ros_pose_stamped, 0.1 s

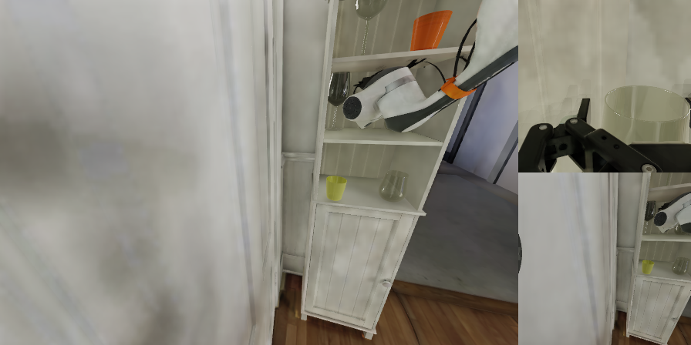R 757 -44 354, 51 -86 0, -86 -51 1, 88. Camera 21 557 382, 92 -2 -38, -3 -100 -3
pose: {position: {x: 0.7570, y: -0.0435, z: 0.3544}, orientation: {x: 0.617, y: -0.347, z: 0.611, w: 0.354}}
gripper: {position: 0.0882}

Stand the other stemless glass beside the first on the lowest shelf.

pose: {position: {x: 0.7538, y: -0.0458, z: 0.3525}, orientation: {x: 0.620, y: -0.352, z: 0.609, w: 0.348}}
gripper: {position: 0.0485}
